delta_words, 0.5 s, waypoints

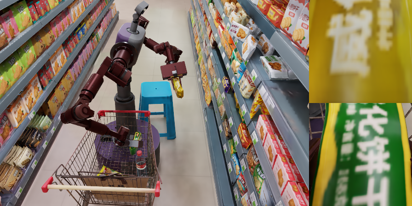R -133 1272 1369, 24 68 69, 97 -11 -24, 38. L 149 910 1510, 21 68 -70, -98 16 -13, 40. Base. Head -8 34. Camera 921, 0 56 83, 100 0 0

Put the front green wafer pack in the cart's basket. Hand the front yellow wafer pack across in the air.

R right 10 down 79 away 13 tipaway 0 close 2 L right 0 tipaway 0 close 7 B500500500
